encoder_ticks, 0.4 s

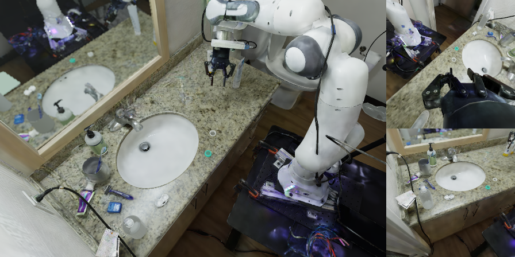R joints -28 21 -2 -97 26 81 21, 479 -138 188, -29 65 -70, 86 50 10, 51. Camera 209 555 974, 27 -46 -85, -87 -50 0
1730,2291,2022,939,2340,2969,2292,51

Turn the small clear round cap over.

1710,2179,2000,708,2496,3074,2386,52
